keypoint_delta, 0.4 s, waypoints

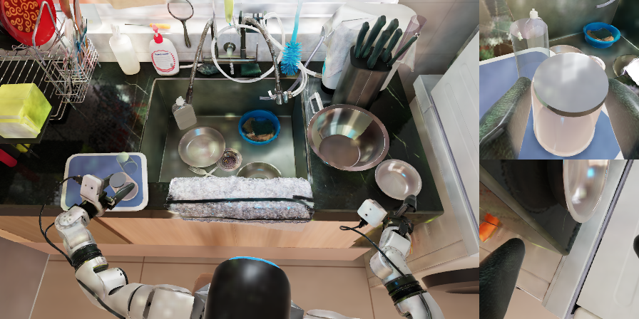R 404 789 272, 50 52 69, 32 -85 42, 78. L -359 795 366, 42 36 83, 90 -2 -44, 53. Camera 862, -2 88 48, 100 3 0

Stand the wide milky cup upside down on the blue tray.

R502507510509467519484532487 L500500500520500489478501510
